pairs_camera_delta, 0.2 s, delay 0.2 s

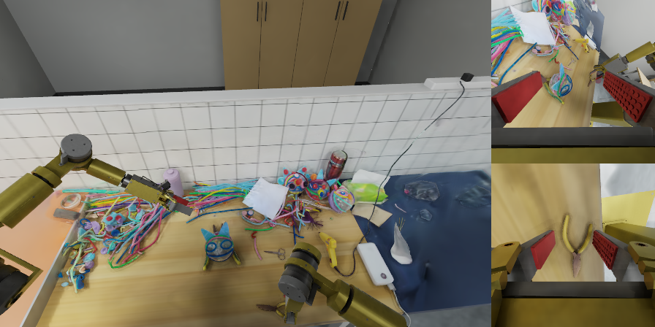R 136 465 761, -1 75 67, -11 66 -74, 57. L -184 147 769, 80 46 38, 37 11 -92, 83. Base. Camera 883, 1 -74 -67

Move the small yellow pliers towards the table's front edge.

R: position x=+1 y=+3 z=-2 rotation rx=+0.0 ry=+1.0 rz=+0.1 grip=+1 | L: position x=+0 y=+0 z=+0 | base forward=+0 left=+0 turn_left=+0.0
